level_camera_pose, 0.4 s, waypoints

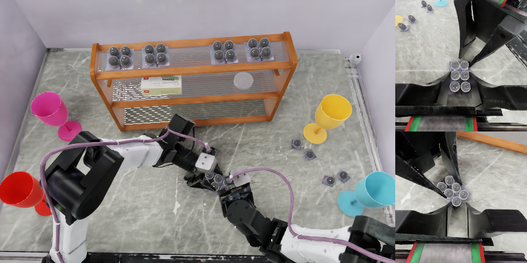R 82 830 217, -33 48 81, 92 -1 38, 36. L 48 825 250, 86 34 -39, -41 -2 -91, 50. Camera 852, -1 90 44, 100 1 0
R520707304467548581592499538036 L512706313586534461459498409050

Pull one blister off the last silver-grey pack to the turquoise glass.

R519706305466547582592500538035 L512706313585535461459498409045
